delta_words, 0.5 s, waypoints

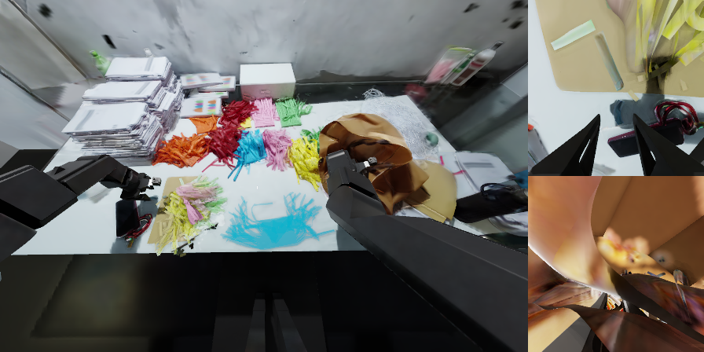R 456 615 342, 81 58 1, 1 0 -100, 21. L -497 597 247, 4 100 0, 13 0 -99, 50. Base. Camera 641, 0 87 49, 100 0 0

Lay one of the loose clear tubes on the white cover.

R right 2 near 2 tipaway 0 close 5 L right 1 tipaway 0 close 1
